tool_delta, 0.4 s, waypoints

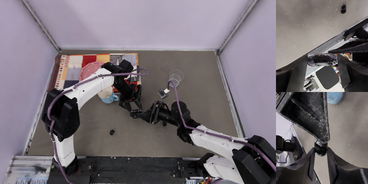R 15 673 217, -86 28 43, 47 76 45, 25. L -15 681 252, 51 82 -27, 84 -54 -3, 61. Camera 801, 0 89 45, 100 0 0

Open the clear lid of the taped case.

R494505495522500460484 L497504501499499501480
